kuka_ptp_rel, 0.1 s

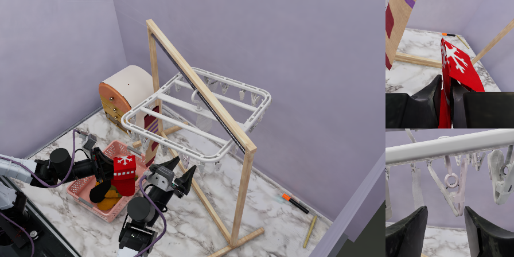R joints 22 64 60 26 14 -4, 377 -191 461, 93 13 36, 15 -99 -2, 49. L joints -45 69 40 33 -16 -30, 316 36 284, 87 -48 4, -44 -75 50, 12. Camera -86 -638 1371, 48 43 -76, 67 -74 0

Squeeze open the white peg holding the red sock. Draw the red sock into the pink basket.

R: PTP_REL {A1 0.48, A2 -2.63, A3 -1.40, A4 -1.19, A5 0.23, A6 -0.18}
R: GRIP(49.6)
L: PTP_REL {A1 2.13, A2 -2.09, A3 -0.17, A4 -4.43, A5 2.32, A6 -1.85}
L: GRIP(0.0)
